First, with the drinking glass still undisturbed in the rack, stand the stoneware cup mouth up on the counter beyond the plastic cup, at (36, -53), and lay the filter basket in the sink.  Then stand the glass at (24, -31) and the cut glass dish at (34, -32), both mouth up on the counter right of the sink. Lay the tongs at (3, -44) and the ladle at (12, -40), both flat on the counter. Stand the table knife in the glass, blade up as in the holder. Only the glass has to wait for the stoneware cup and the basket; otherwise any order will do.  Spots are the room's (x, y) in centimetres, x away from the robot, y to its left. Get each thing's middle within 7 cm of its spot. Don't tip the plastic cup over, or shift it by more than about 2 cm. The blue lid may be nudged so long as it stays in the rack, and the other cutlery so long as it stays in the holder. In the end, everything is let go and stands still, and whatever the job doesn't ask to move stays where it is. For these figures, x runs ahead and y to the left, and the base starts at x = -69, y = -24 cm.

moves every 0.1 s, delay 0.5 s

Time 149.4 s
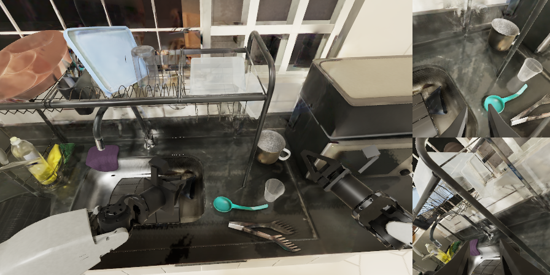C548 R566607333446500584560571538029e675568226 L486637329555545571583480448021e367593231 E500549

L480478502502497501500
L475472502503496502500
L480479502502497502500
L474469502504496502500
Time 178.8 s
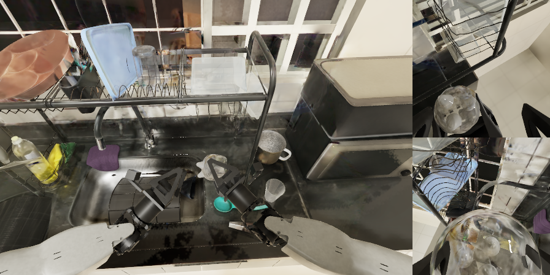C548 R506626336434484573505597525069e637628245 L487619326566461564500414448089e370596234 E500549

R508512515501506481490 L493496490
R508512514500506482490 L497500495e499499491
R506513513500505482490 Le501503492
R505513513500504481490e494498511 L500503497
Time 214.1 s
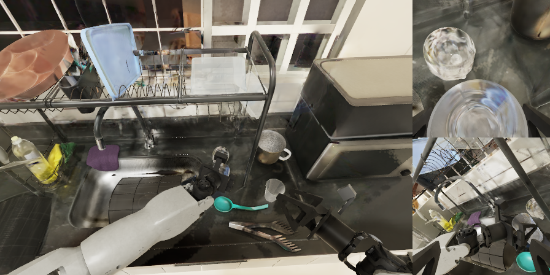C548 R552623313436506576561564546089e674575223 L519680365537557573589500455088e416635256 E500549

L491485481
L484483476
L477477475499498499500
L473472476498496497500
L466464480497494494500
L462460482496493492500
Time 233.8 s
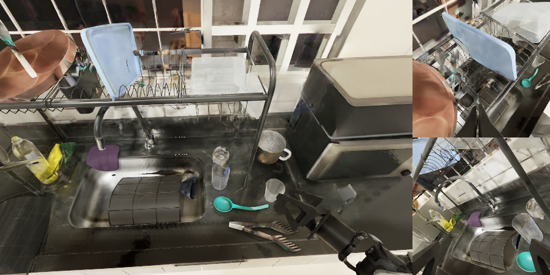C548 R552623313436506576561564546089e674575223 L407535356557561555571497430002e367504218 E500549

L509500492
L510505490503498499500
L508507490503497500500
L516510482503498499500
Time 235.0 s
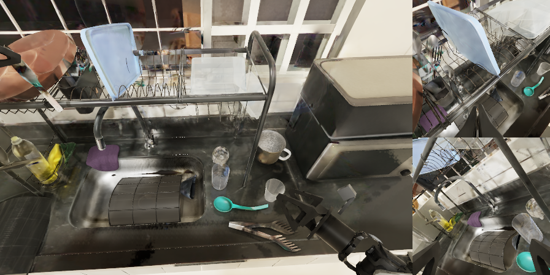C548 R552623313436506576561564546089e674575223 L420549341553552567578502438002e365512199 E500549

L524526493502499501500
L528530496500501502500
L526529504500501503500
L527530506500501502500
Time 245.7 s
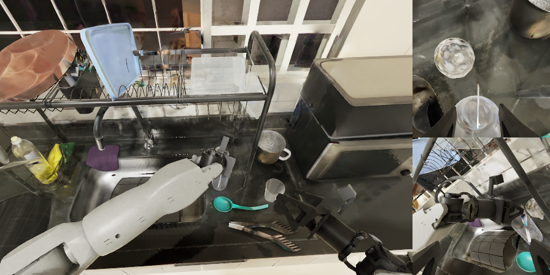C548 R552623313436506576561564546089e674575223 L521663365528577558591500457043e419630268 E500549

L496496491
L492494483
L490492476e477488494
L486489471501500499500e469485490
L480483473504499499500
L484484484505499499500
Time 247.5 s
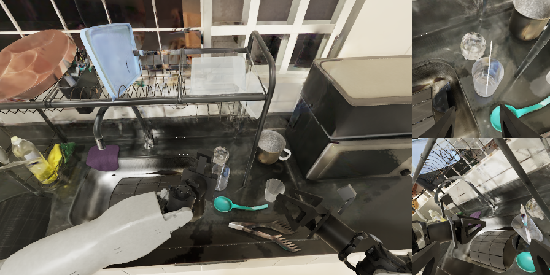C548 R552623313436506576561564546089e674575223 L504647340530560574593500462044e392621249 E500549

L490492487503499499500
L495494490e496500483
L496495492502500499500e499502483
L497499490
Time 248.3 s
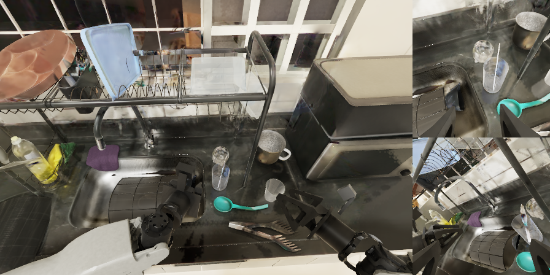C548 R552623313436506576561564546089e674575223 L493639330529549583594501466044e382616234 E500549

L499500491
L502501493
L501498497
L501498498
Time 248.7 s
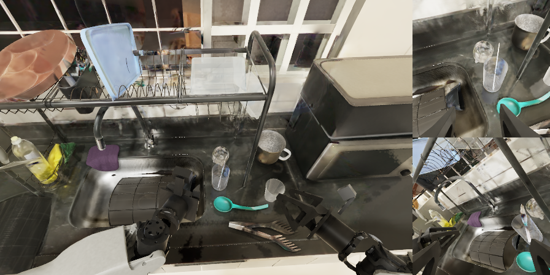C548 R552623313436506576561564546089e674575223 L493638327530547583594500466044e381616230 E500549

L501498498
L501498499
L501498499
hold
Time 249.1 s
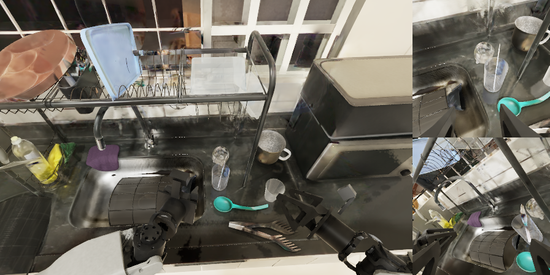C548 R552623313436506576561564546089e674575223 L492638326530546584594500467044e381616227 E500549

hold
hold
hold
hold
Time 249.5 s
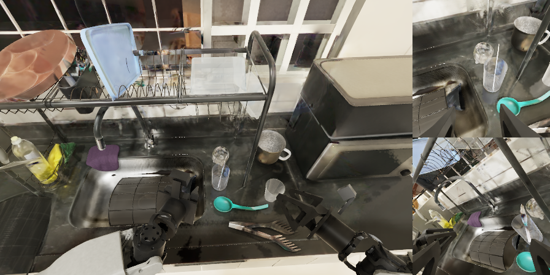C548 R552623313436506576561564546089e674575223 L492638325530545584594500466044e381616227 E500549

hold
hold
hold
hold
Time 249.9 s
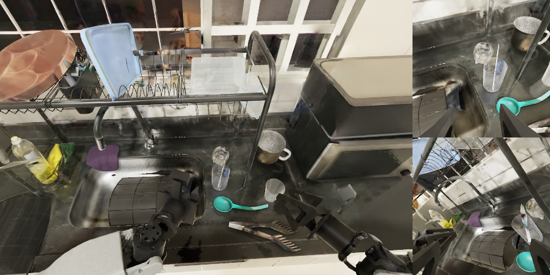C548 R552623313436506576561564546089e674575223 L492638325530545584594500466044e381616227 E500549

hold
hold
hold
hold
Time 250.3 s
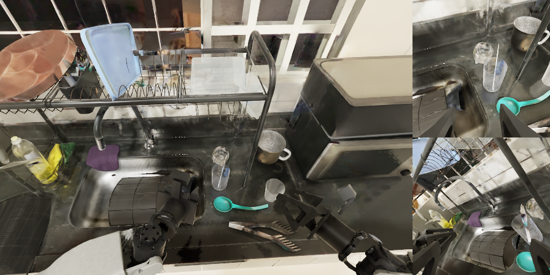C548 R552623313436506576561564546089e674575223 L492638325530546584594500466044e381616227 E500549

done
